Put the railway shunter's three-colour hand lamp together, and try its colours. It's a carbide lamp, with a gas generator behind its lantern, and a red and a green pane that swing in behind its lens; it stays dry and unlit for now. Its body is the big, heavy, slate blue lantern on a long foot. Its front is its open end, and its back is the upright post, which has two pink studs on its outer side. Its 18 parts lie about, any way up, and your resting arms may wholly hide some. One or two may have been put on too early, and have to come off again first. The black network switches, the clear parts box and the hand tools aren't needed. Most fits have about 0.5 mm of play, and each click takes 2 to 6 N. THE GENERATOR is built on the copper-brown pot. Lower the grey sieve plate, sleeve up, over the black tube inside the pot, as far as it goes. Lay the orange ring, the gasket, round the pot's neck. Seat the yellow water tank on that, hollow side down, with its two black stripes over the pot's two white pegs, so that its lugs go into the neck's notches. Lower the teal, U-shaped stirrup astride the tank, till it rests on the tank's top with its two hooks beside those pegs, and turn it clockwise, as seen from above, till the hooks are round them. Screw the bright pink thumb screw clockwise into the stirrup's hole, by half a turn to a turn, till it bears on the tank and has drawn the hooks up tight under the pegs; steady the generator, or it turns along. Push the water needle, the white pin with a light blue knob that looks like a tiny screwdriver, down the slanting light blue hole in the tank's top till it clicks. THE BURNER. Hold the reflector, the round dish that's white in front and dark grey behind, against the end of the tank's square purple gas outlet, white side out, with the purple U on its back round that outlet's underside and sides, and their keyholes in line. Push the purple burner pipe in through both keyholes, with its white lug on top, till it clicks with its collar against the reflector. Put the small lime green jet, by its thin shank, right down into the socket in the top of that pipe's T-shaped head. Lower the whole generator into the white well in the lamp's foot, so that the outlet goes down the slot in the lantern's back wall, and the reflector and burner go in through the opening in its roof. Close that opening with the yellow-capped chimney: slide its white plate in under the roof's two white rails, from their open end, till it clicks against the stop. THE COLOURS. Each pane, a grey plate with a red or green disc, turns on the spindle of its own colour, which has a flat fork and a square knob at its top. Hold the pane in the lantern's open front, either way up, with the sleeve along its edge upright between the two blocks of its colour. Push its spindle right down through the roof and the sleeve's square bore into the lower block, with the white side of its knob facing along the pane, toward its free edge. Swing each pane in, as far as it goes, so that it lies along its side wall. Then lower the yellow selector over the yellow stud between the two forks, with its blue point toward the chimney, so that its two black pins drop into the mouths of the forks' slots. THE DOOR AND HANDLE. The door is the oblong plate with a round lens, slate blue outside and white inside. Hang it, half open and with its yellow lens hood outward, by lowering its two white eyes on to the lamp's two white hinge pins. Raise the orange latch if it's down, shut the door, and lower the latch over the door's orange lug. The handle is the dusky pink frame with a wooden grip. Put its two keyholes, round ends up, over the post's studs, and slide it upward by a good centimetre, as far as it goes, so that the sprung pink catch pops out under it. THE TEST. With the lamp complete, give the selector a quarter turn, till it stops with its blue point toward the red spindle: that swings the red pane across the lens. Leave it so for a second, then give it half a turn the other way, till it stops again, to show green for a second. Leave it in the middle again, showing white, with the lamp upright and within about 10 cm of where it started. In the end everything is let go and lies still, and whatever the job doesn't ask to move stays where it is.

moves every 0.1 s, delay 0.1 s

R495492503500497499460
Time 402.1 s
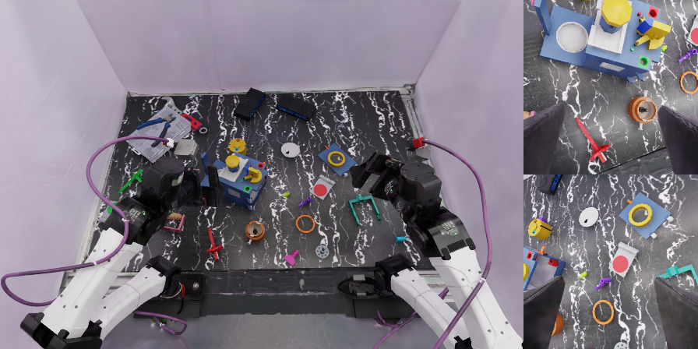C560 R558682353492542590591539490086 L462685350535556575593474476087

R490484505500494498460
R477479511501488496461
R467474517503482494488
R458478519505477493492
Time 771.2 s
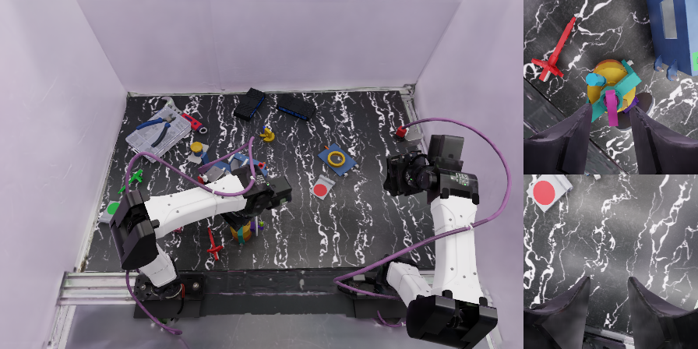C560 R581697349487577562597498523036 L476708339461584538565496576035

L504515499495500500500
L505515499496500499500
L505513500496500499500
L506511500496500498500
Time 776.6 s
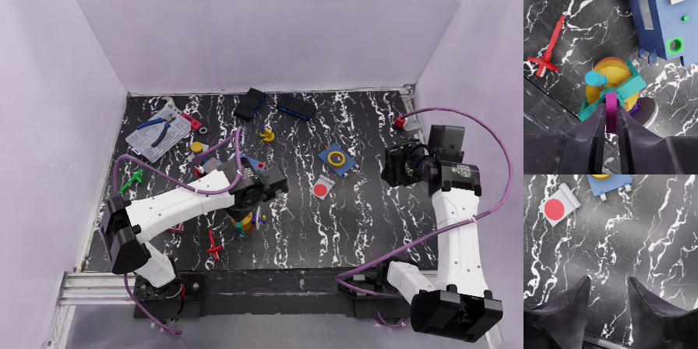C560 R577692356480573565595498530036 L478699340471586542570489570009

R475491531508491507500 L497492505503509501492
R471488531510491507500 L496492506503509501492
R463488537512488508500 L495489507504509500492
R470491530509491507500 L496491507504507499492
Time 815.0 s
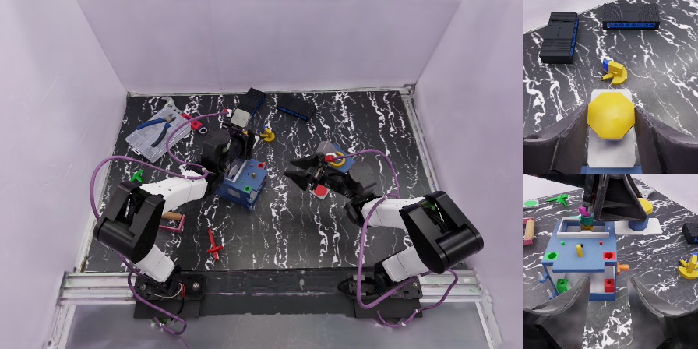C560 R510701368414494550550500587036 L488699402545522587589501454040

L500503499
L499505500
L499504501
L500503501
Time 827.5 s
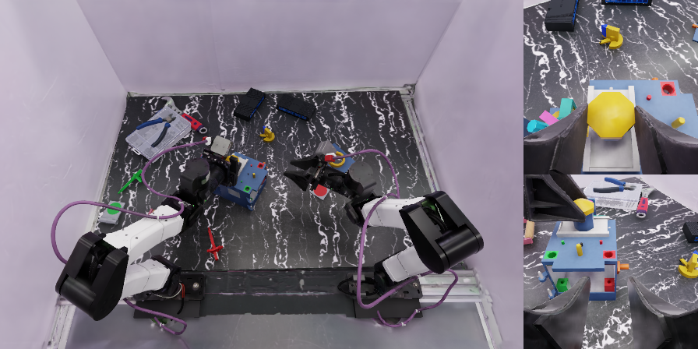C560 R510701368413495550550501587036 L477700380545522586589498454040

L495518494494499504490
L496517494494500504490
L495518494494500504490
L495518494494499504490
L496518494494500504490
L497518494494500504490
L496518494494500504490
L496518494494500504490
L496518494494500504490
L496518494494500504490
L498510496497500502490
L499501499499500501490
L499501499
L499502499
L499502498
L499502498
L499502499
L499502498
L499502498
L499502498
L499502499
L499502499
L499502499
L499502498
L499502498
L499502498
L499502498
L499502499499500501527
L499502498499500501527
L499502499499500501526
L505476508508500496500
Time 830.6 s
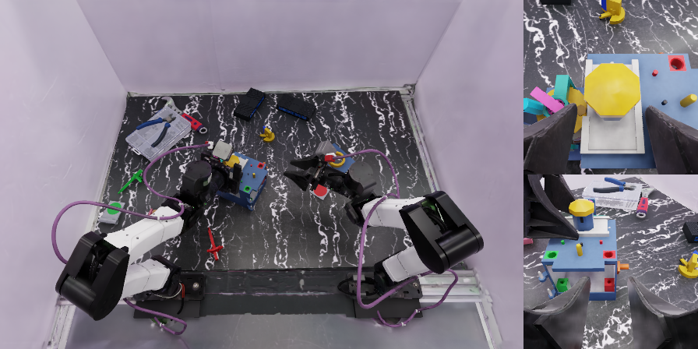C560 R510701368413495550550501587036 L475707378544531584589498454064

L506475509508501496500
L506476509508501496500
L505476509508501496500
L504467504508501496500
L501458499509501495500
L498451495509501495500
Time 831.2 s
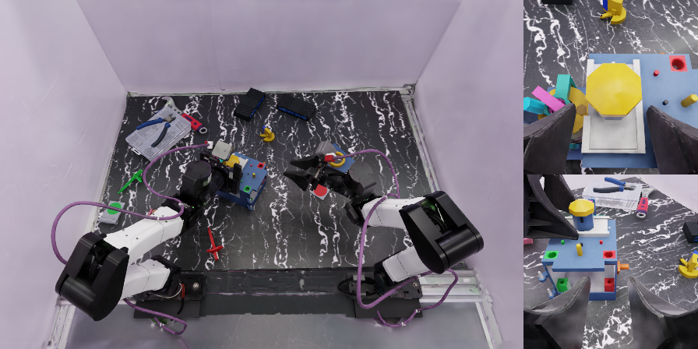C560 R510701368413495550550501587036 L475707378543531584589498455066

L496448491508500496500
L498460494506501497500
L500475497504500498500
L501488500
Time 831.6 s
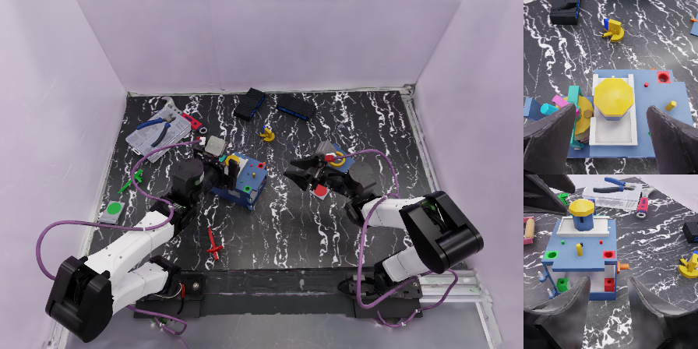C560 R510701368413495550550501587036 L474695375544526586589498455066

L502491501
L502488503504500498500
L503486503505500497500
L503485504505500497500
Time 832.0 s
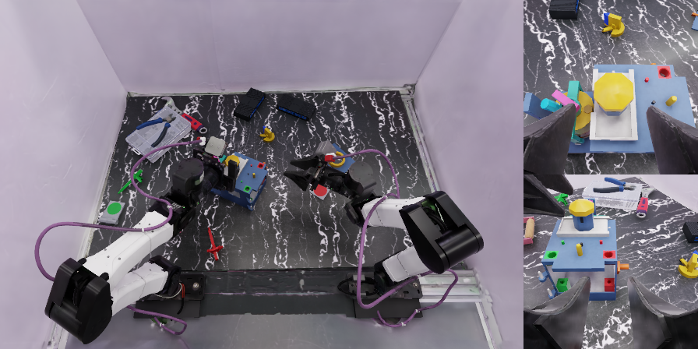C560 R510701368413495550550501587036 L473696374544528585589498455066

L503486504505500497500
L502486503505500497500
L502487503504500498500
L501491502503500498500
L501494501
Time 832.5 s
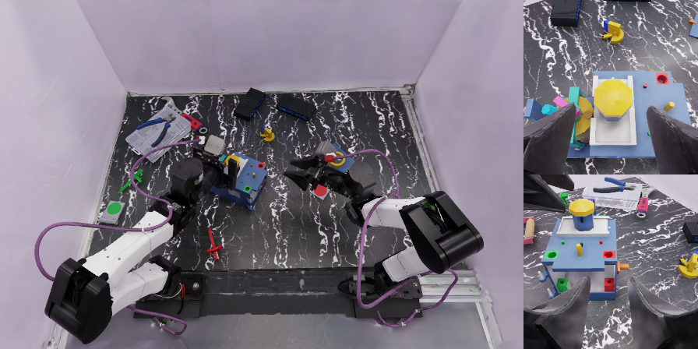C560 R510701368413495550550501587036 L474694375544525586589498455066

L500498500
hold
L499503499
L499503499
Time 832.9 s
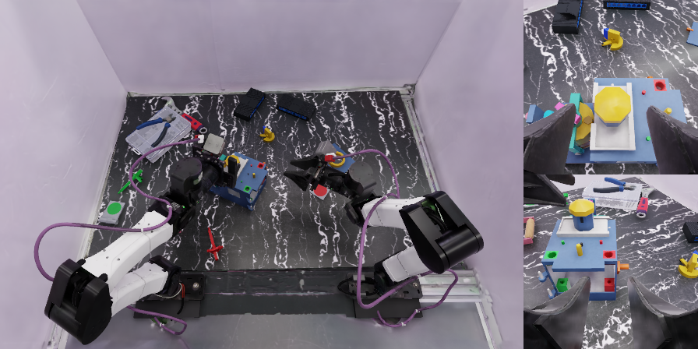C560 R510701368413495550550501587036 L474692376545522587589498454066

L499504499
L499503499
L499504499
L500504499
L500504499
L500504499
R499497508493503500540 L493494499498499502500
R498495517485506499540 L486486500497498504500
R498497521480508499531 L472482500493496507500
R500496523478511499500 L461480502491495511500
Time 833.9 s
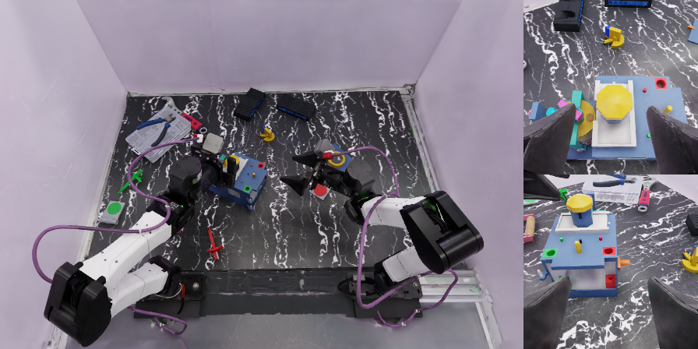C560 R510702369414499551551505586075 L472690376543524587590499456066

R502501517480510499500 L463491499489496512500
R503509515478511499500 L463505492484498513500
R503509515478511499500 L463514486480499513500
R503505514482510500500 L466514485481500512500
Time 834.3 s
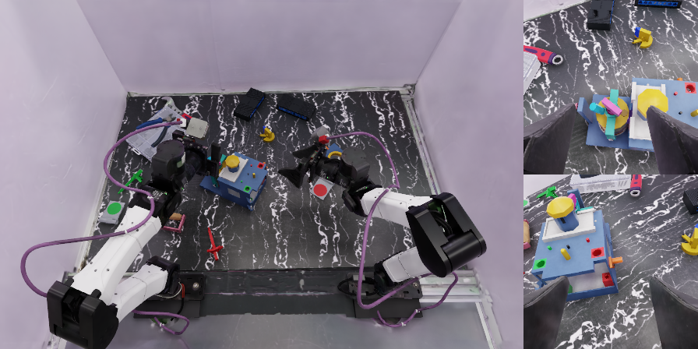C560 R510703374418510557558520579077 L460682378533531589593503464066

R503505514482511500500 L464511482481499510500
R504508514481511499500 L466513477480500509500
R503508513482511499500 L468514477480500508500
R504510513481512498500 L467513473479500506500
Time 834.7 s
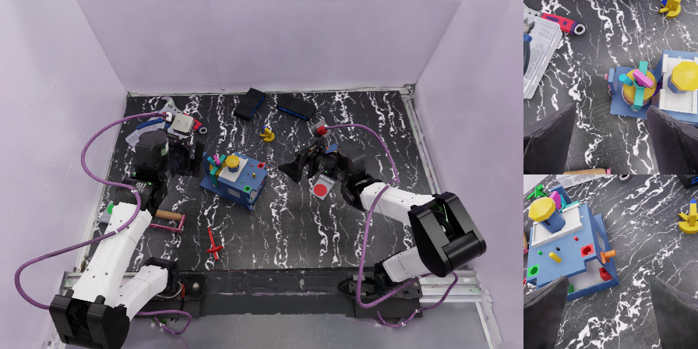C560 R510705376423519561563530571077 L449683376526544586595507468066

R505512512481513498500 L470514469478501505500
R505512510482512498500 L473515468479501503500
R505512509482512498500 L475517463478501501500
R506512508481513497500 L478519459478501499500
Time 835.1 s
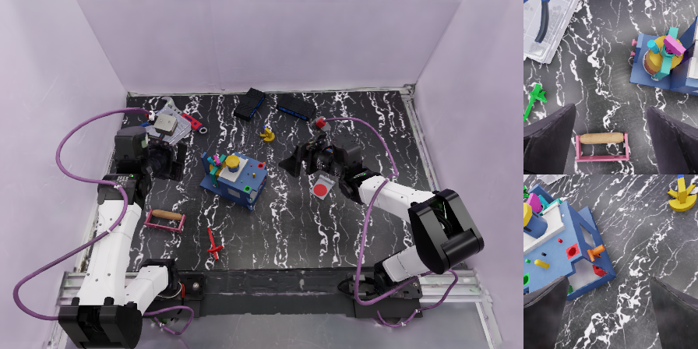C560 R511708378430531564571540559077 L436684370518558580596508473066

R505510508483512498500 L481518460479501498500
R507512507482514497500 L489523465482502497500
R509515506480516496500 L497527470485503496500
R511517505478518495500 L503523479489504496500
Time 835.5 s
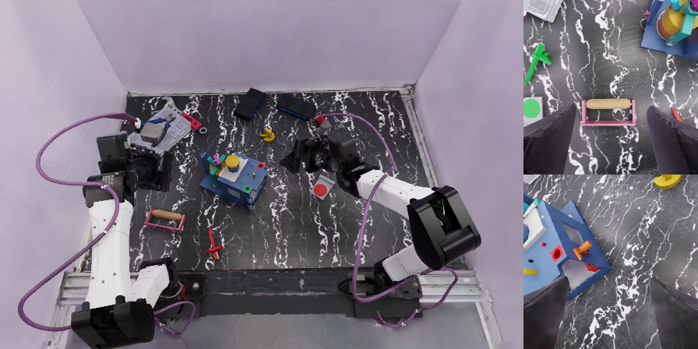C560 R513711380437543565577546544077 L427687361513570571597505477066

R513517504477519494500 L505519484491504496500
R515518501477520493500 L506514488493504496500
R517519499477520492500 L506512491494504497500
R519519497477521491500 L505512491495503497500
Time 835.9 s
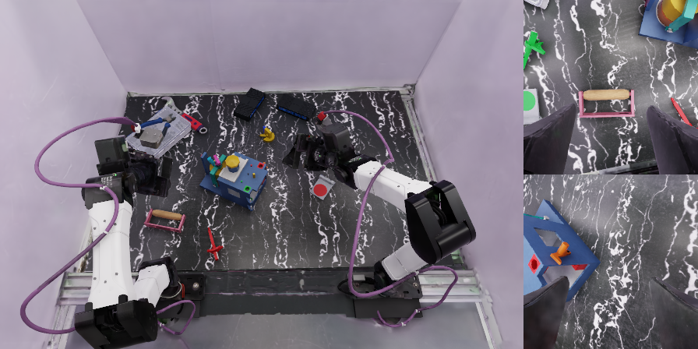C560 R517716381451561563585549519077 L427690358514573567597503476066

R520518495478522490500 L506511492495503497500
R522517493479522489500 L505510492495502497500
R524516491480522488500 L503506495496502498500
R526516489480523487500 L502504497
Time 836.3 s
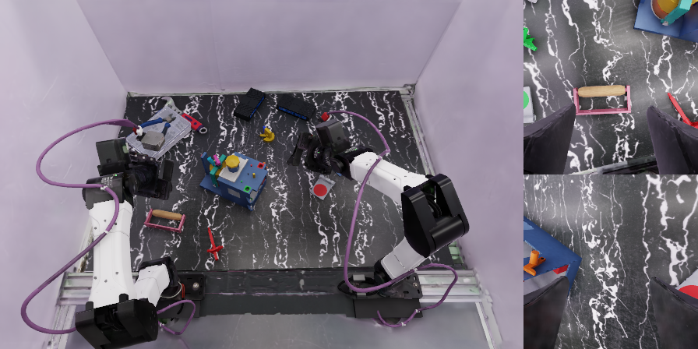C560 R521721381468576556590543493077 L428692356517575564597500474066

R527515487481523486500 L501503499
R529514486482523485500
R531513484483523483500
R533511484484523482500
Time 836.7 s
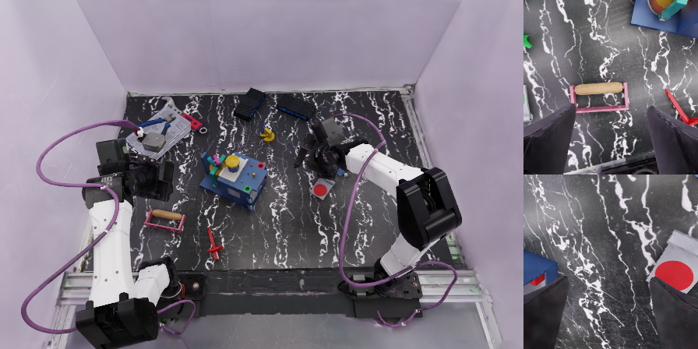C560 R527725379487588546590530470077 L428693355518576563596499473066

R532510484485521482500
R527507486489517485500
R524507487491514487500
R521506490494511488500
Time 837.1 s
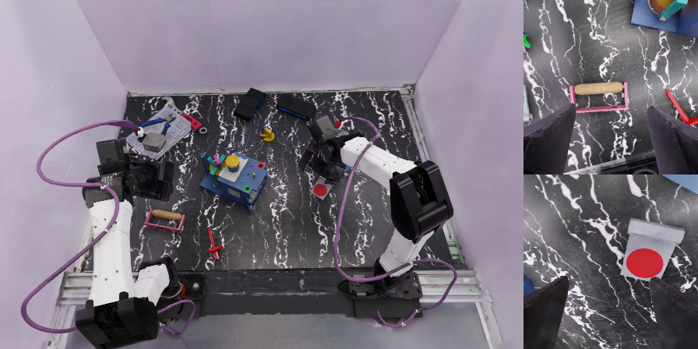C560 R533728377503593536587515453077 L428693355519576562596499473066

R519505493495509489500
R517504495496508490500
R515503496497507491500
R515502497498507492500
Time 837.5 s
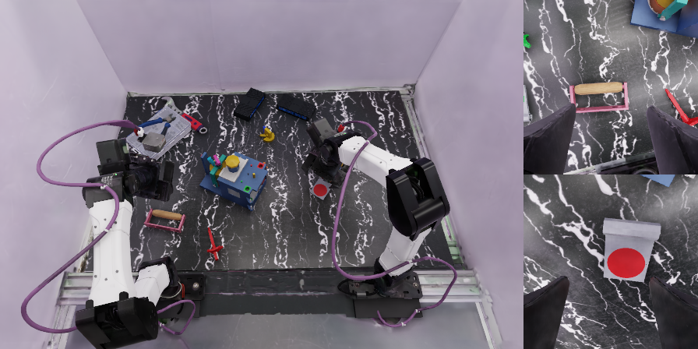C560 R537732374513595529584505446077 L428693355519576562596499473066

R515502498498507492500
R514502498498507492500
R512501498498506493500
R510498499499504494500
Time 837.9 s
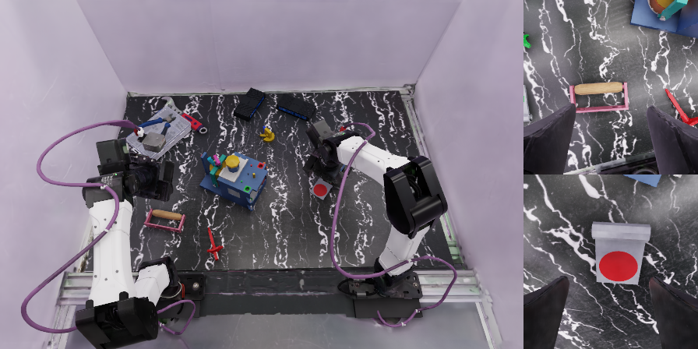C560 R539734373517595527582501442077 L428693355519576562596499473066

R509496500500503495500
R508495500500503495500
R508495500500503495500
R507496500500502496500
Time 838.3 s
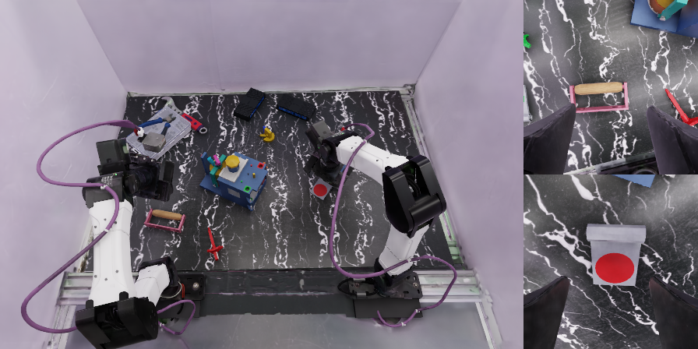C560 R540734373520595526581499441077 L428693355519576562596499473066

R506498499499502497500
R504500498
hold
hold
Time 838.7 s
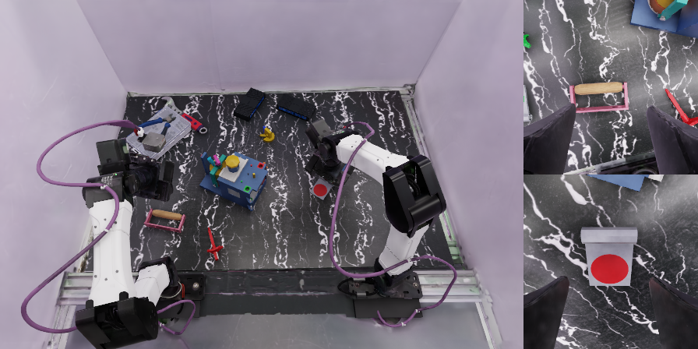C560 R542733373523594525580497440077 L428693355519576562596499473066

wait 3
R499506502
R499513502
R499518503
R499519503501499501500
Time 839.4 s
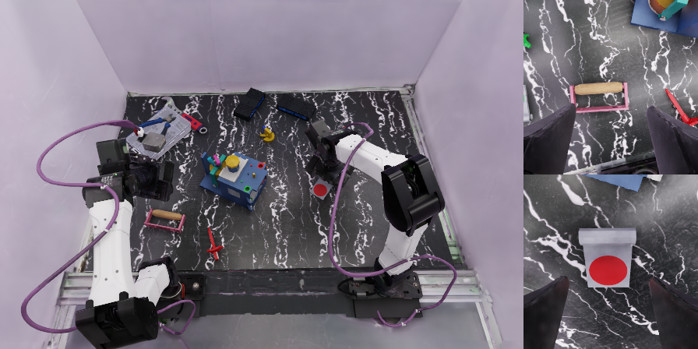C560 R542734373524594524579496439077 L428693355518576563596499473066

R500519501
R501515499
R501514499
R502514499
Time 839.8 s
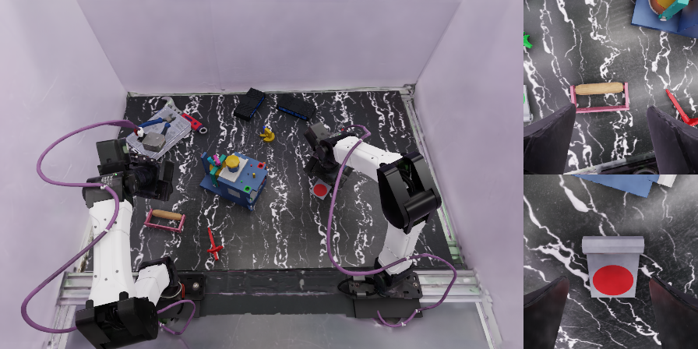C560 R541738375523594525579497439077 L428693355518576563596499473066

R502516498
R503517498
R503515498
R503512497
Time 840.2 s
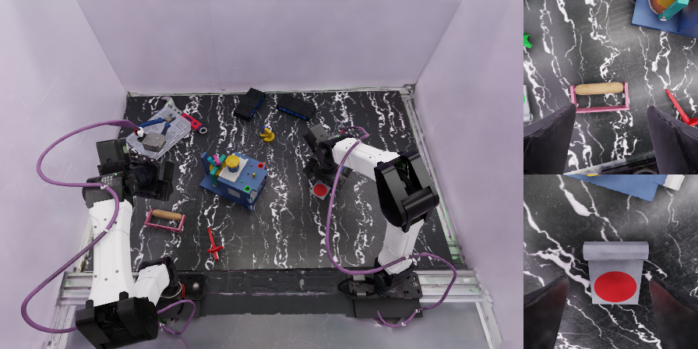C560 R541740375523594526579497439077 L428693355518576563596499473066

R504509497
R504508497
R504507496
R504507496
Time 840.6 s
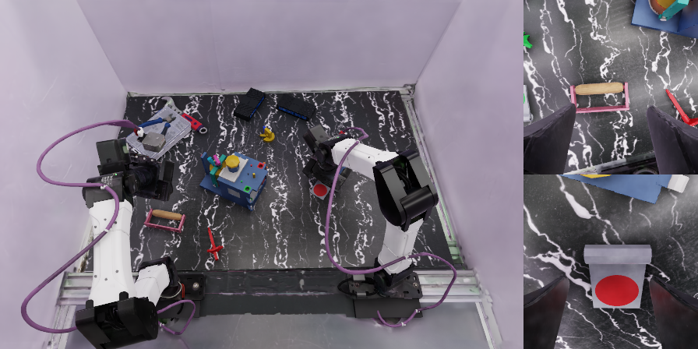C560 R541741376523594526579498439077 L428693355518576563596499473066

R504507495
R504506496
R502503498
hold
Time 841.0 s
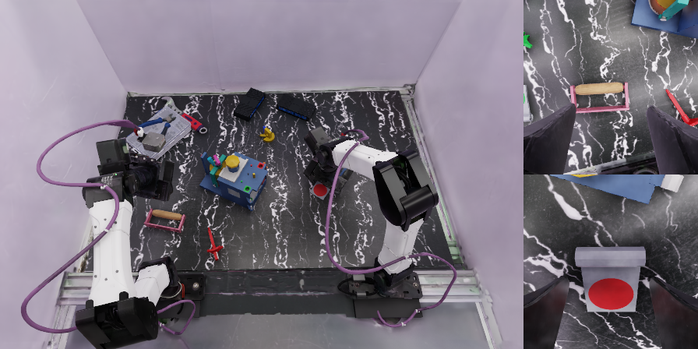C560 R542743374523594525579497439077 L428693355518576563596499473066

hold
hold
hold
R499500499500499501460
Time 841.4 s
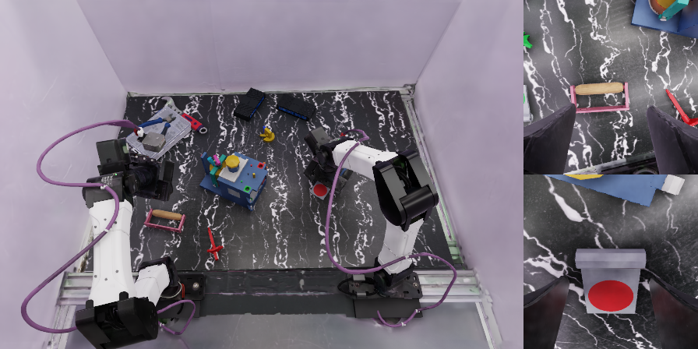C560 R542743375523594526580497440077 L428693355518576563596499473066

R499500499500499501460
R499499499500500501460
R499499500500500501460
R499499500500500501460
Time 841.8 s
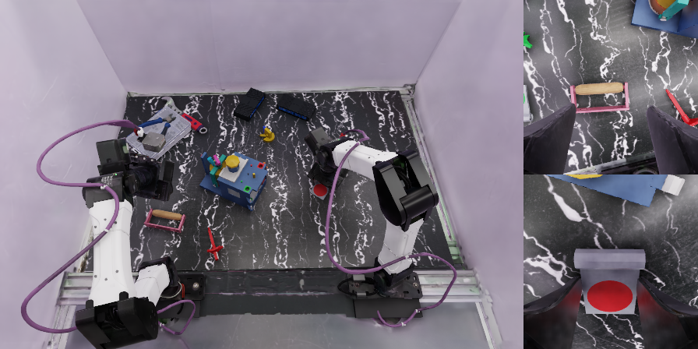C560 R542743375523594526580497440051 L428693355518576563596499473066

R499499500500500501460
R499491500
R500484500500501500490
R500477500
R500469500
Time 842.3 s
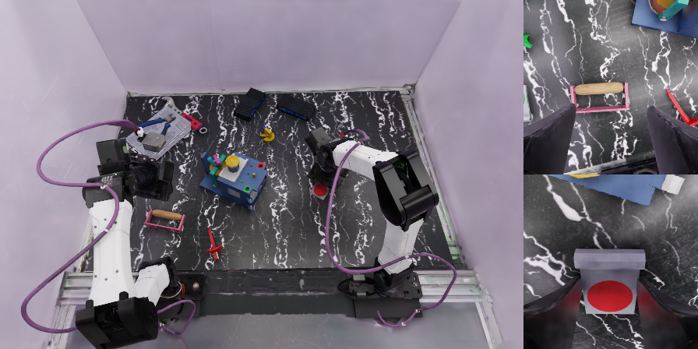C560 R542743374523594525580496440051 L428693355518576563596499473066

R498470504
R498475505503501501490
R498483504
R499488503
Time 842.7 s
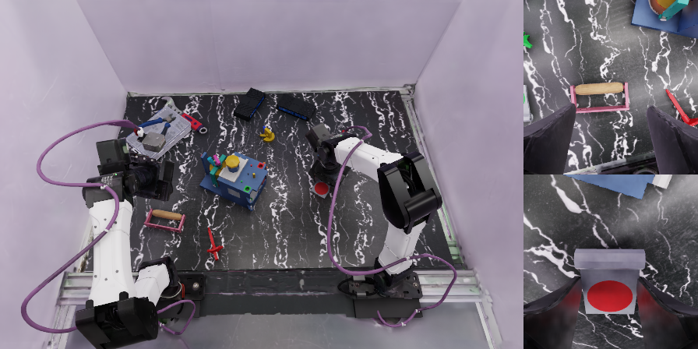C560 R542739374523594524580496440051 L428693355518576563596499473066

R499488504
R498488504
R498488505
R498490505
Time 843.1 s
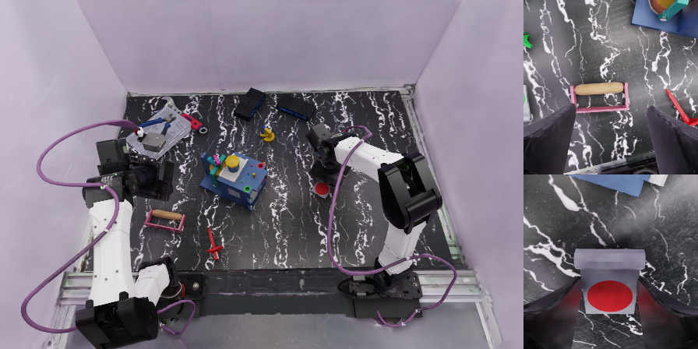C560 R543738373523594524580495440051 L428693355518576563596499473066

R499494503
hold
hold
hold
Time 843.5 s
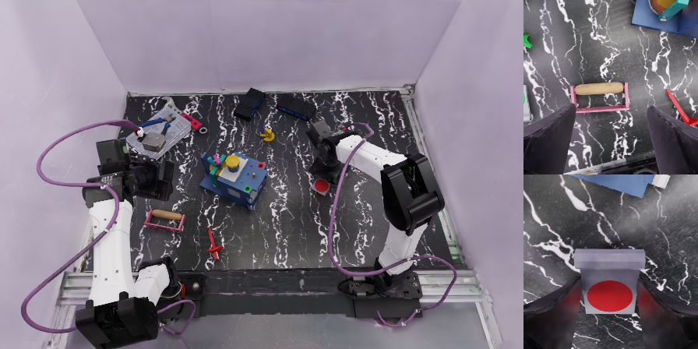C560 R542735374523594525580497440051 L428693355518576563596499473066

hold
hold
hold
hold
hold
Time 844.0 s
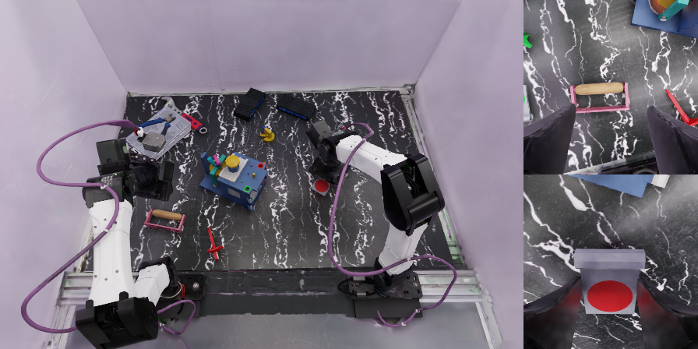C560 R542735374523594525580497440051 L428693355518576563596499473066

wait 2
R495491501499499502490 L505491503501506504465
R489482501498497505490 L510482506501513507465
R477473501497494510490 L514480508502518511475
R467471498494490515490 L514478508504520513500
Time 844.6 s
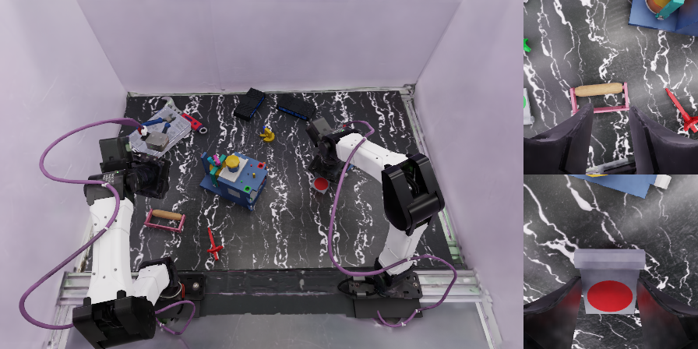C560 R541734375522594526580498440051 L429693356519576562595500470033

R470478493493490514490 L510486503503516511500
R467479490491488516490 L510489502502517512500
R464481487490485517490 L511489504502518513500
R458477487490483520490 L516488506504522514500
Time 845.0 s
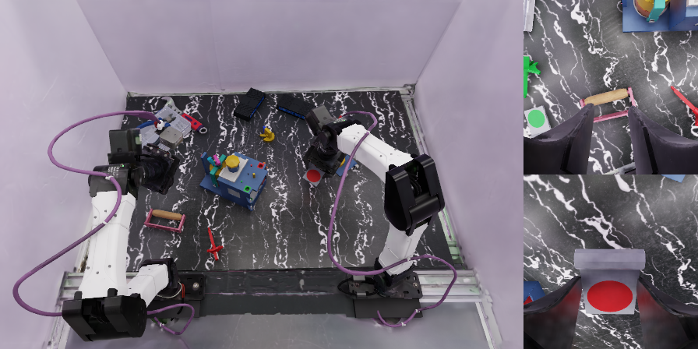C560 R533723377507596525582509444051 L434689358523577560587511452031

R454477487490481522490 L517488506505523515500
R453480484489480523490 L517489506505523515500
R453482482489479523490 L518489507506523515500
R453482481490479523490 L519489508507523515500
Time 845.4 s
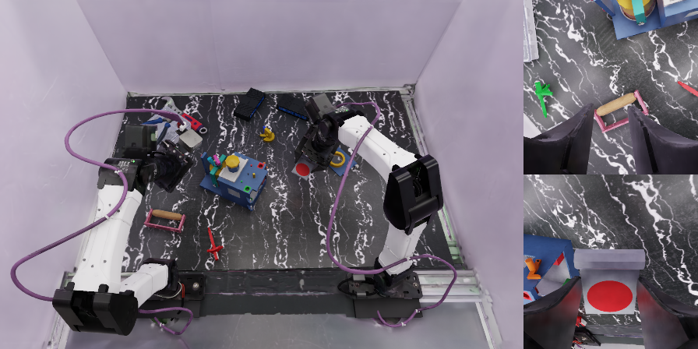C560 R522713377485597521585523453051 L441689360527578556572522434031

R454480481491479524490 L519488507507523515500
R455478482492478524490 L520487509509523514500
R456477482493478525490 L521486510509523514500
R458477482493478525490 L523487509510523513500
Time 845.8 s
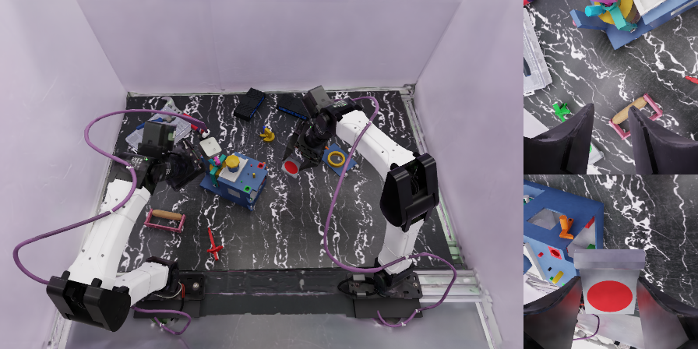C560 R512705374464592514585538464051 L448689360530580552551533420031

R459477480494478525490 L525486510511523513500
R461478480494478526490 L526485510512523513500
R462479480495478526490 L526485510512523512500
R468490482496481523490 L527484509512523512500
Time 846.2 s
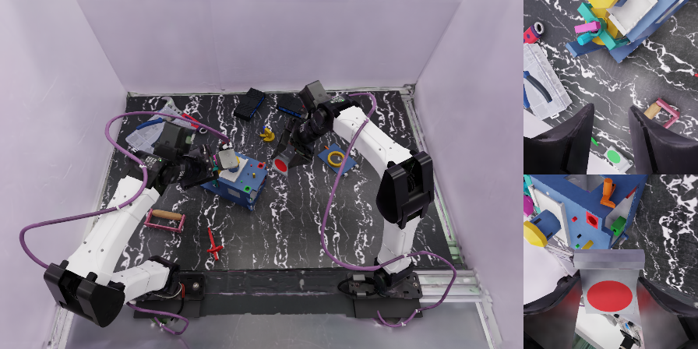C560 R503697370446584504581553474051 L455690360533581549526542413031

R473499486498483521490 L528484508512523511500
R479502489499487516490 L530485507513523511500
R485505491499490512490 L531485506513523511500
R489505492498492508490 L532486505514523511500
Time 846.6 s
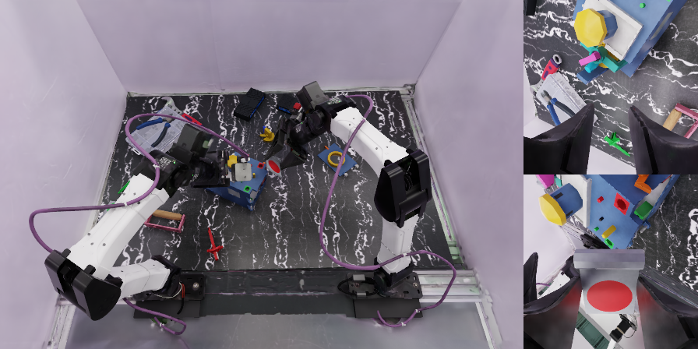C560 R499694367435576497575564481051 L464689360535581547501550413031

R490505492498493507490 L532486504513523510500
R491506492498493506490 L533486503514523510500
R492506492498493506490 L533486502514522509500
R493506493498494505490 L535487500514523509500
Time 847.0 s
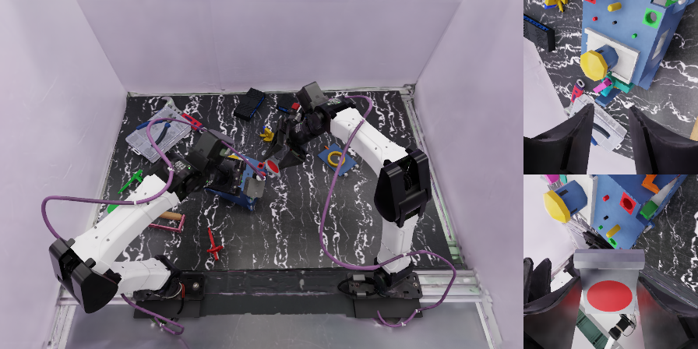C560 R498694367433574496573566483051 L473689359538581545475555421031

R495504495498496504490 L536488498514523509500
R497500497499498502490 L537489497514523509500
R499498499 L537491495514522509500
R500498500 L536492495514521508500
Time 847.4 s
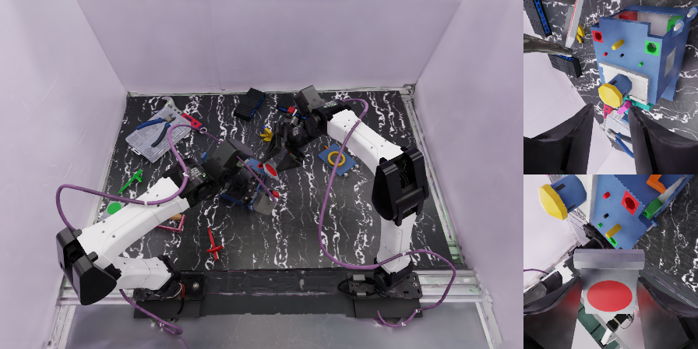C560 R496696365430571491571568485051 L484690356541580543453559435031

L532492496513519507500
L527494497512516505500
L522497499510512504500
L518499500508510504500
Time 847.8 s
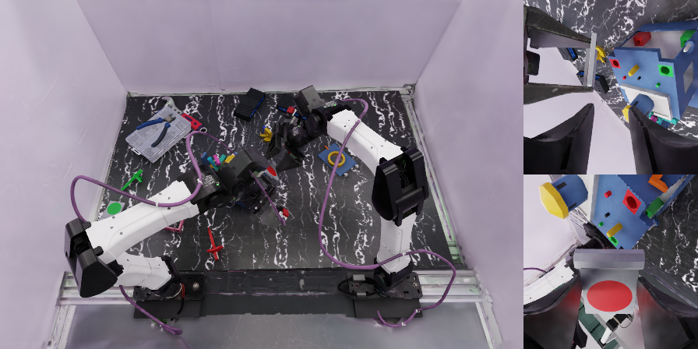C560 R496695365430571491571569485051 L492690354544579542439561450031

L514503501506508504500
L512505501505506504500
L510504500504505503500
L510503499504505502500
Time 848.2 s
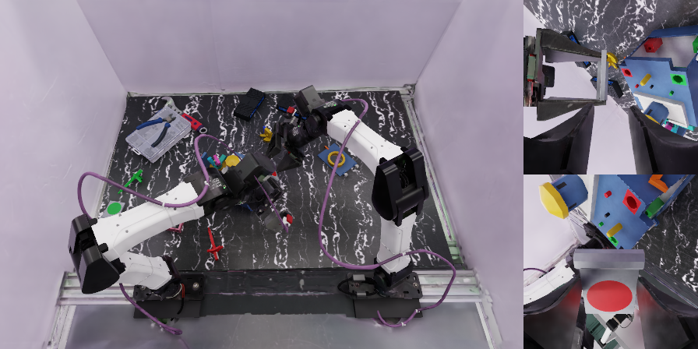C560 R496695365430571491571569485051 L496690354546578543433562458031

L510504500504505502500
L508504500504505502500
L506503500503504502500
L504501500503502502500
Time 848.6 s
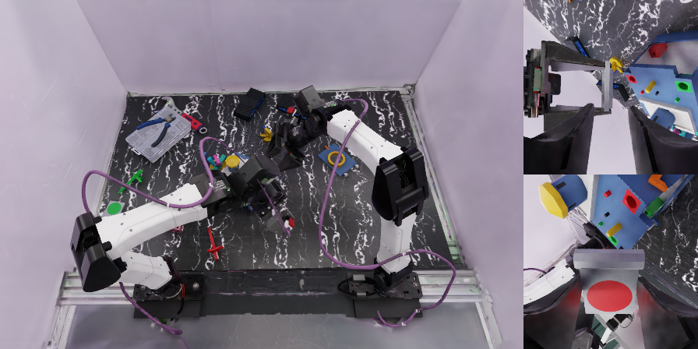C560 R496695365430571491571568485051 L499691354547578543431562463031

L503500500
L502500500
hold
hold
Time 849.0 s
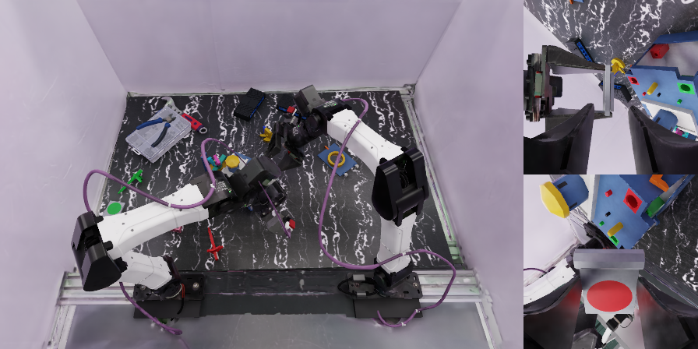C560 R496695365430571491571568485051 L500692353547577543430562464031

hold
hold
hold
hold
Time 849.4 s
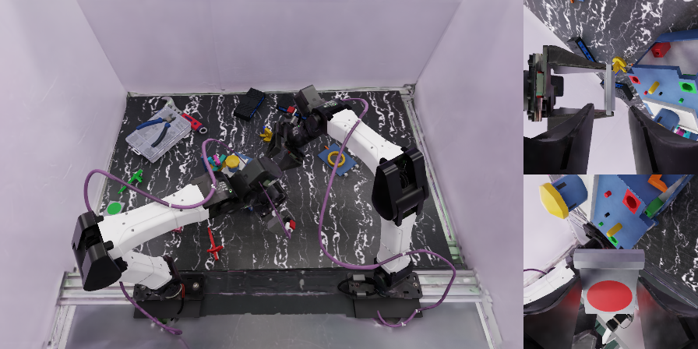C560 R496695365430571491572568485051 L500691354546577544430562465031

hold
L502504503499500499500
L504508506
L506512508
L508513509
L508512510
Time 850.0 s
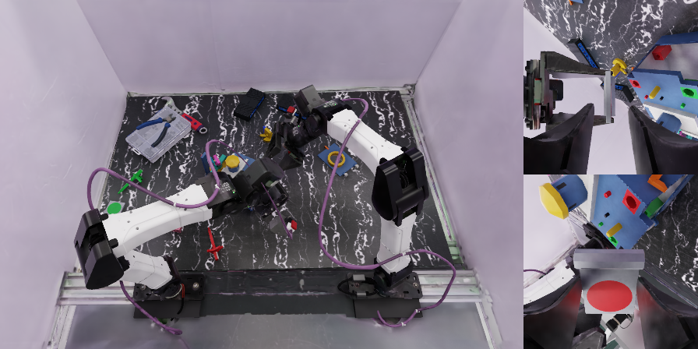C560 R496695365430571491572568485051 L501693354546577544429561466031

L508509510
L506507509
L504504506
L504504505
